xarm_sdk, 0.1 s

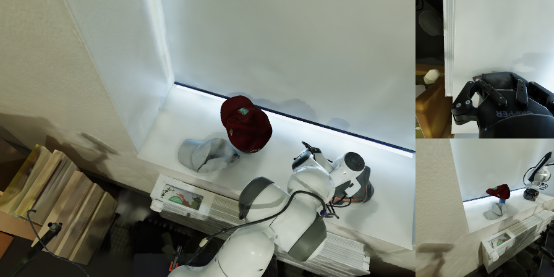R 453 -495 45, 9 -4 -99, 99 -11 10, 71. Camera 35 1 1278, 46 0 -89, 2 -100 1
arm.set_servo_cartesian([453.2, -495.2, 44.8, 174.4, 1.8, 83.5])
arm.set_gripper_position(684)

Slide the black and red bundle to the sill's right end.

arm.set_servo_cartesian([456.7, -509.8, 35.7, 174.1, 0.0, 84.0])
arm.set_gripper_position(682)
